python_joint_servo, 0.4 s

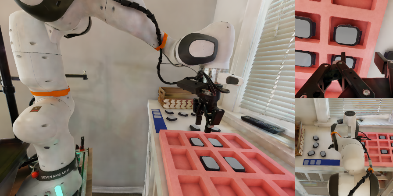R joints -3 -3 -17 -117 -1 116 -6, 516 -184 79, 3 0 -100, 23 97 1, 56. Camera 150 -474 286, 39 89 -26, 92 -38 7
arm.servo_j([-0.047, -0.052, -0.296, -2.036, -0.011, 2.031, -0.109])
arm.gripper.move(0.056)

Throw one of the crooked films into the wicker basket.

arm.servo_j([0.007, 0.064, -0.236, -1.895, 0.005, 1.976, -0.045])
